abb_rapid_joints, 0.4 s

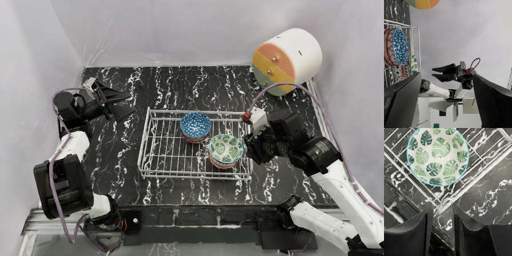R joints 33 49 59 -57 -9 -7, 173 -167 224, 49 49 -72, 70 -71 -1, 26. L joints 18 79 43 35 76 -90, 326 231 280, 54 -84 0, 2 1 100, 71. Camera -194 8 960, 52 2 -85, 0 -100 -2
T_ROB_R: MoveAbsJ [33.2,48.9,59.2,-57.0,-8.8,-7.4], vmax, fine, tool0;
T_ROB_R: g_MoveTo 25.9;
T_ROB_L: MoveAbsJ [17.6,79.4,42.5,35.3,75.5,-90.1], vmax, fine, tool0;
T_ROB_L: g_MoveTo 71.5;

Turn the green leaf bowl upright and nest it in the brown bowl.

T_ROB_R: MoveAbsJ [33.0,49.3,59.4,-56.0,-9.9,-8.0], vmax, fine, tool0;
T_ROB_R: g_MoveTo 25.5;
T_ROB_L: g_MoveTo 71.3;
